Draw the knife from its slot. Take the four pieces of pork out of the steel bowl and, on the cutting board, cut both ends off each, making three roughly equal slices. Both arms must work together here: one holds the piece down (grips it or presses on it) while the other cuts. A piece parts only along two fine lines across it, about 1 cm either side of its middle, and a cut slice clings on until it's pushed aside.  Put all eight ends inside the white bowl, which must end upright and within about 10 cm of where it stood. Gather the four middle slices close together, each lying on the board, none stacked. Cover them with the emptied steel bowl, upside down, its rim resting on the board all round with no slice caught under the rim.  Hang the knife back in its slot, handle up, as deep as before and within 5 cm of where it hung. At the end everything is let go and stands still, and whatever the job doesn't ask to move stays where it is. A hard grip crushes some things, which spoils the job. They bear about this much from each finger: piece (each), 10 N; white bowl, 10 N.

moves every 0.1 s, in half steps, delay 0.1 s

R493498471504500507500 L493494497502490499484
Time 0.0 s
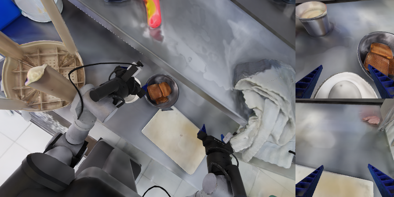C576 R610666242538561570588499453104e555658151 L519666305558559556571498429103e447659225

R483496444511498512500 L486486497504480499484
R486496425511500512500e495488400 L487484492506478498491e489500488
R494498451504500507500e515484415 L493490493503486498500e470496509
R492496450503498508500 L490490492503486501483
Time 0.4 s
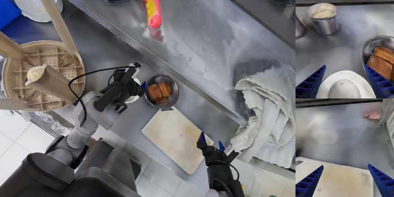C576 R606665233532559574588509454104e554657140 L516664305550557565579499439088e447660222

R482488442506498513500 L483486497503478501483
R489490430503500512500e494470417 L487486492503478498490e497500499
R486474440497496517494e540466434 L484494491502476496482e487498502
R487462441489492519494 L480500492503474498483
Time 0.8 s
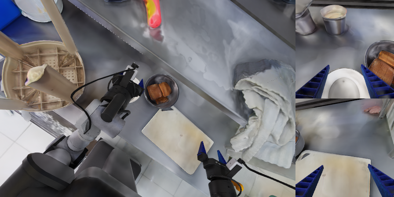C576 R602663222524560576588520457103e556652127 L512662304540555573588499453068e447660221

R495462460491494511500 L486502490502478499490
R491460470485494513500 L487516487500476500493e499500498
R476454472477490520500e621434493 L480528485500468500495e494500499
R480456492475490517495e636414505 L488550482498472504500
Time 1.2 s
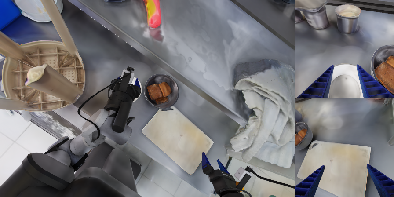C576 R598656213510570570587528460098e571645124 L508663303524554581596499472052e447660219

R474474508471492515495 L497568478491478504500
R479486512482492510500 L498550487492488503500e493498514
R479490519483498504500e566434523 L501548497489498502500e478496539
R469496526476502504500e582410539 L501558504486502505500
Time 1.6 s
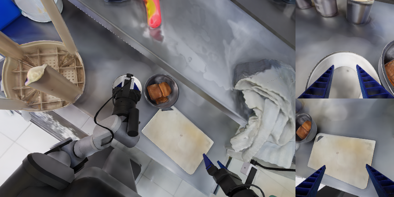C576 R593650214500581558586530458094e593631129 L507674300513558580599499485051e448660219

R474496522479498502500 L498552504486500505500
R469504526481506496500 L496524527494498502500e486492548
R460510534474516491500e557420599 L496506548e482488566
R461522531479518483500e545428605 L488498561
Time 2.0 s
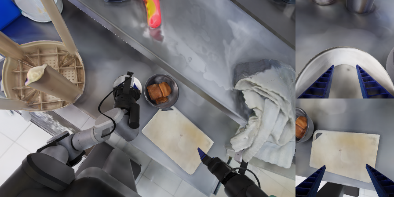C576 R586651219502590544583523449094e605618140 L506682303512565575599500485051e445659225

R473536521484522477500 L485498561
R468550514487522477500 L482496563
R470552513489522476500e497474603 L481496561e483484546
R481532503493512486500e504456560 L487480528e482488531
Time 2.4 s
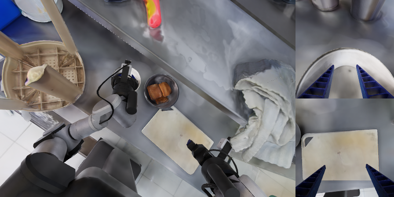C576 R581659224523592532573505432094e609611160 L504683315512565576599500485051e443657234

R497508499498500494500 L491462494504500499500
L503440486515502497500
Re507468500 L500430493522502497500
Re508458502 L501448497518500498500
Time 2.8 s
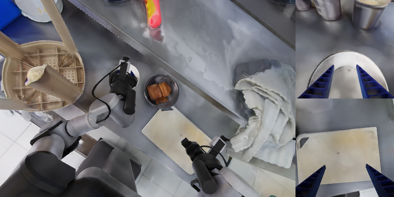C576 R579661224528591530571501430094e610606166 L502674316512559580599500485051e441656237

L523470480507512500500
L546480461501524504500
Re506460501 L547480463499524506500
Re507450503 L550482464501524504493
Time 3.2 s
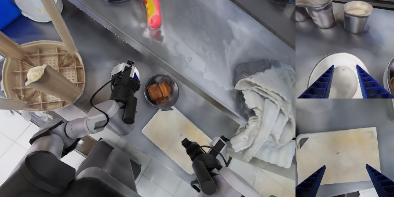C576 R579661224528591530571501430094e610602166 L508667311520555581597502475051e441656237

R504500499 L554484461502526506493
L551488461499526506500
Re504462502 L552488462499526506500e520502501
Re504456502 L554492459502526506500e523502501
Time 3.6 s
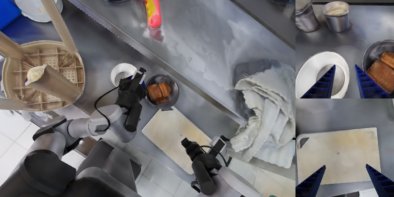C576 R579661224528591530571501430094e611597166 L518665303532557576590506458045e443655239

R504498499 L554494459501524504500
L554494459499526506494
L557494456499526506494
Re499468503 L552494460499524506500
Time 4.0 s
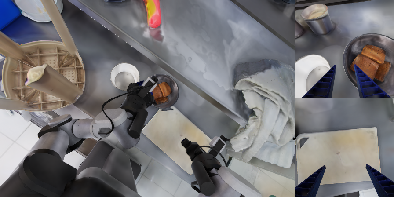C576 R579661224528591530571501430094e611593166 L529664294542559569581510442041e447655241

Re501466504 L551496461499524506500
L554496459500526507500
L551498458502524506500
L552500460501524504500
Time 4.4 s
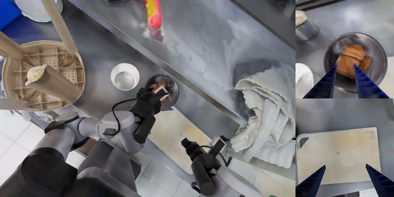C576 R580661224528591530571501430094e612590166 L540664286551561560568513428039e452654243

L553506457499526506500
Re498478504 L547504463499524506500
Re498478504 L529502478501514504500e514488524
L524504486501510502500e508486526
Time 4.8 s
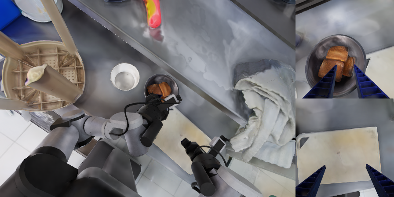C576 R579661224528591530571501430094e612588166 L549665278558564551555515418039e457653245

L523510484502512503500
L523510484501512504500
L520508487499510503500
L517504489500506500500
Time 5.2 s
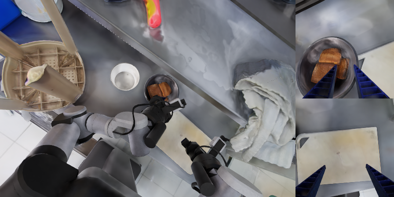C576 R579661224528591530571501430094e612587166 L553667275560565546548516414039e458651249

L512504489501506502500e504490517
Re498486504 L513502491501506502500e502488521
Re498484504 L511502495501506502500
L510504493
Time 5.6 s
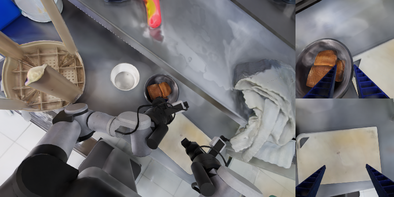C576 R579661224528591530571501430094e611586166 L556668272561566544545517412039e459650251

L509504496501504502500
L508502497
L505500497
L503498498e497494509
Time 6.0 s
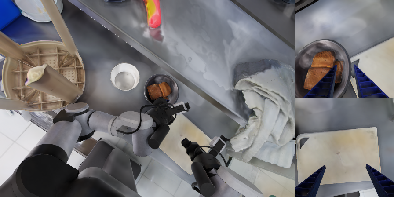C576 R579661224528591530571501430094e611585166 L557668272562566543543517411039e460650251

Le497494509
hold
hold
hold
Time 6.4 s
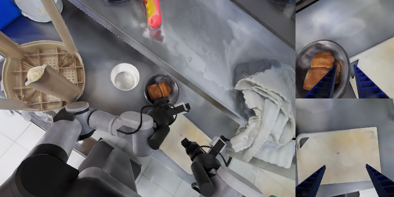C576 R579661224528591530571501430094e611585166 L558668271562566542542517411039e460649252

L505520504
L510540508
L507554510
L507554510
L502532506498500501479
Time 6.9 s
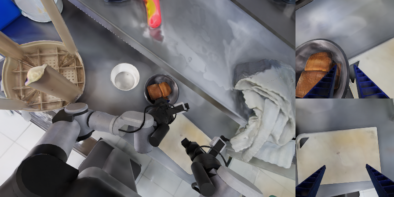C576 R579661224528591530571501430094e611585166 L560675273563565542542517411039e458650251

L497514502498500501479
L500500500500500500488
hold
hold
